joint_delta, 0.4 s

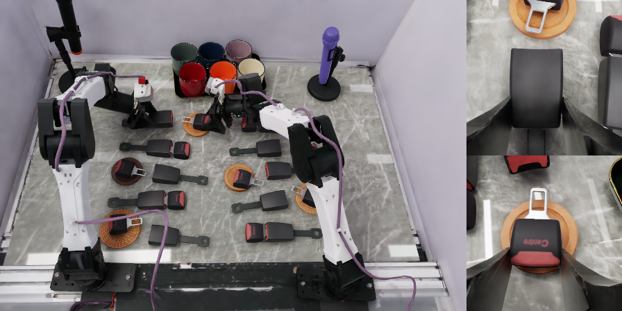R joints 25 142 103 -2 -52 -31, 481 52 41, 9 91 -40, 99 -11 -3, 50. L joints 4 137 105 -54 62 87, 476 213 46, 10 -88 -46, -100 -10 -2, 49. Camera -165 12 963, 49 -4 -87, 2 -100 6

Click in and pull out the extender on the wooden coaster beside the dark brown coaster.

R505501489523517491457 L504507498504482510456
